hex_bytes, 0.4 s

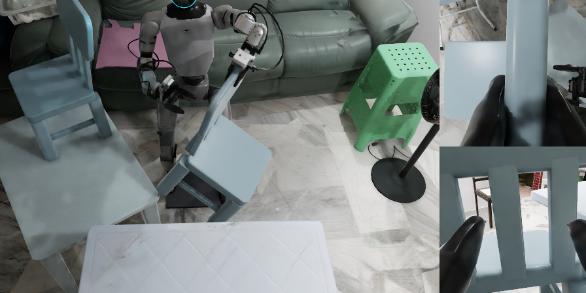R -82 1101 1035, 86 -3 -50, -50 1 -86, 72. L 69 920 970, -43 79 -43, -87 -25 42, 23. Camera 2011, 3 79 61, 100 -3 0

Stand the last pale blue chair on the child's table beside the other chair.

8008008008008008001127F97FA7FE7FF7FC801FFF
